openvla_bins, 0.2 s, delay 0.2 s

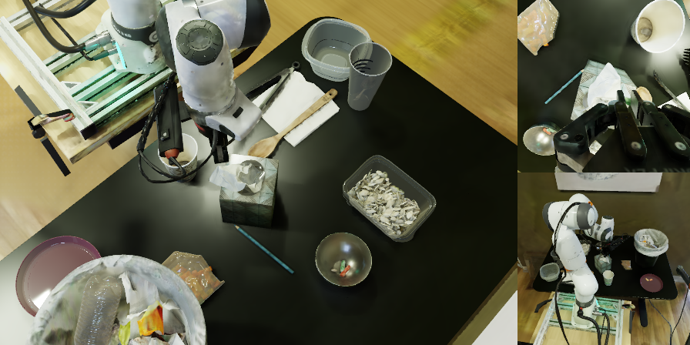R -76 -44 1100, 3 43 90, -15 -89 43, 16. Camera 1168, 0 -46 -89

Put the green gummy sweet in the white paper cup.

110 123 143 129 126 124 1
